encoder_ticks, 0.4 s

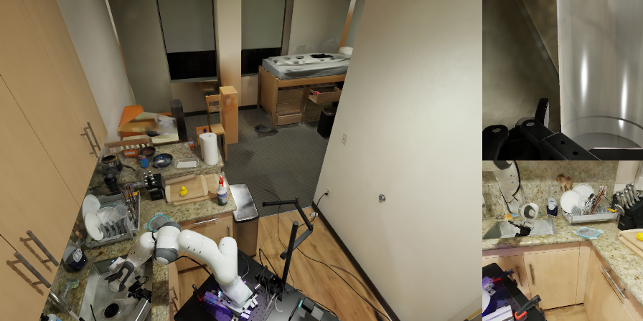R joints 37 48 -1 -99 19 116 92, 374 349 44, -56 -6 -82, 77 31 -55, 89. Camera -483 492 1614, 50 -63 -59, -79 -62 0
2463,2596,2040,922,2268,3363,3097,89

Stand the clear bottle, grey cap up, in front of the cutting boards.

2462,2613,2045,937,2270,3364,3089,89
